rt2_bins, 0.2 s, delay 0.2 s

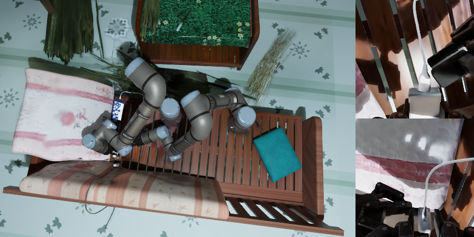R -266 525 110, -35 87 -36, 13 -34 -93, 29. L -313 554 98, -8 -28 -96, -25 -92 29, 38. Camera -464 137 1750, 25 3 -97, 12 -99 0

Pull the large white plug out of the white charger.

0 128 130 127 128 128 128 172 128 128 128 128 128 128 255
